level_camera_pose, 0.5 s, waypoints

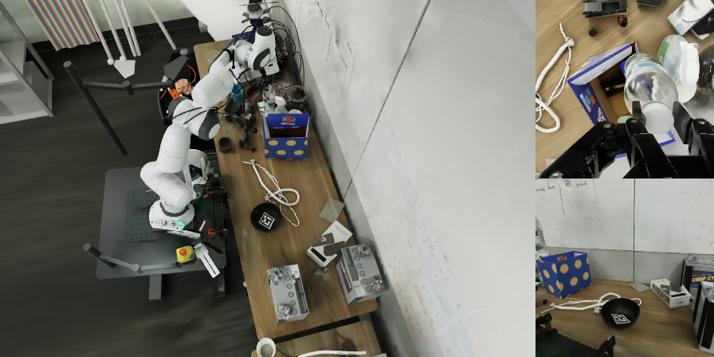R 1 1515 1300, 4 100 -1, 42 -1 91, 30. Camera 1980, 0 89 46, 100 0 0
R500879575504600499542499591030

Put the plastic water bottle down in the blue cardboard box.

R511879555500600500569500572000
